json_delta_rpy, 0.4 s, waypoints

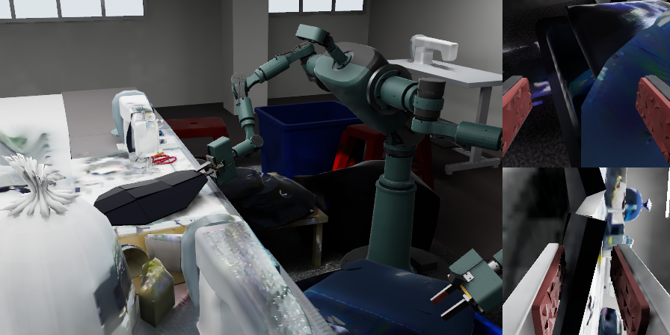R 598 -15 80, 90 39 -20, 20 6 98, 21. L 230 801 -11, 71 -21 -67, -29 -96 0, 51. Camera 1003 1614 712, -32 -88 -34, -94 34 0

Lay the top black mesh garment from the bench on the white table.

{"right": {"position": {"x": 3.9, "y": 0.2, "z": -16.9}, "rotation": {"roll": -5.5, "pitch": 11.6, "yaw": -0.7}, "grip": 0.75}, "left": {"position": {"x": 0.1, "y": 0.1, "z": 0.0}, "rotation": {"roll": 0.0, "pitch": -0.1, "yaw": 0.1}}}
